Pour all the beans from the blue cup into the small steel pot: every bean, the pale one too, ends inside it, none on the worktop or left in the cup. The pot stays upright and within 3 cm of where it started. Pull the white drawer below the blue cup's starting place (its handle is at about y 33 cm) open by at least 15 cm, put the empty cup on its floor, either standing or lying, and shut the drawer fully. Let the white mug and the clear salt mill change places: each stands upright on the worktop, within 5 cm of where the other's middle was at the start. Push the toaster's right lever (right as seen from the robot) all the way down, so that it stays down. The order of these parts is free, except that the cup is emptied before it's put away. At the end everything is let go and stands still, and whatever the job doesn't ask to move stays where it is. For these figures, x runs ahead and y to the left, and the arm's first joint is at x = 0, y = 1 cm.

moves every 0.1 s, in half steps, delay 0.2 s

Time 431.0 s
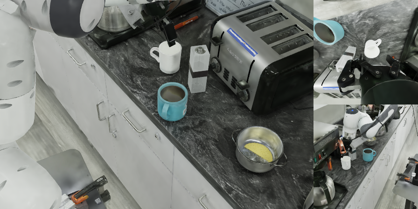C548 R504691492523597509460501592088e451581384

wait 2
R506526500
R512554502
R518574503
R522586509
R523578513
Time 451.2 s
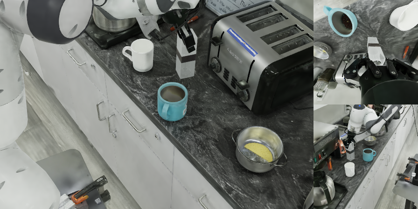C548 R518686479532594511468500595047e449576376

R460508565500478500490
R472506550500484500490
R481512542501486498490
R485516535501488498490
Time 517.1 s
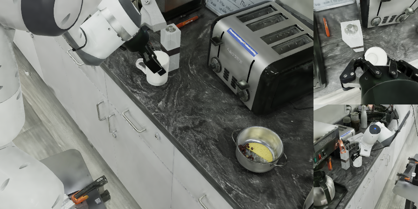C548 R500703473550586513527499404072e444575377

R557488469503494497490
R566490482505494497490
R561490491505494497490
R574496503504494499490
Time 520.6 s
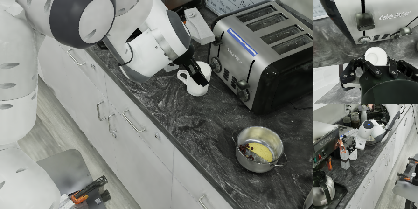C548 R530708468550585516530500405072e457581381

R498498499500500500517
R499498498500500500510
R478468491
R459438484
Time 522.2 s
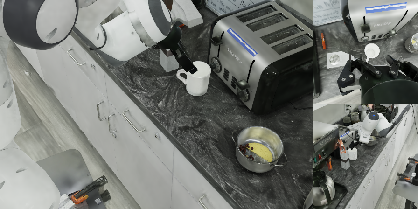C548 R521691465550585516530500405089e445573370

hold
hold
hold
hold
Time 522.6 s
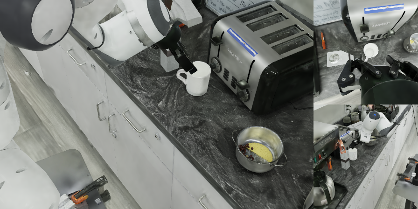C548 R520690464550585516530500405089e444572368

hold
hold
hold
hold
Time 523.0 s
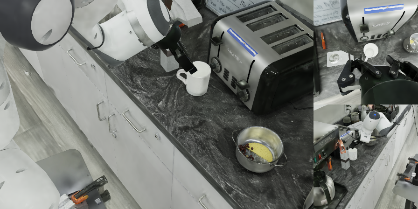C548 R520690464550585516530500405089e444572368

hold
hold
hold
hold
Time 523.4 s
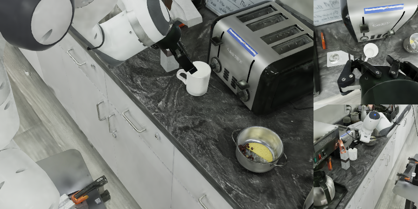C548 R520690464550585516530500405089e444572368

hold
hold
hold
hold
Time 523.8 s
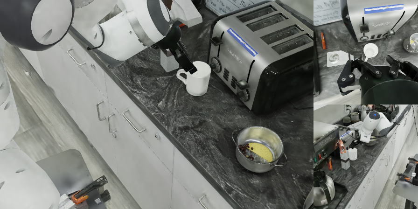C548 R520690464550585516530500405089e444572368

done
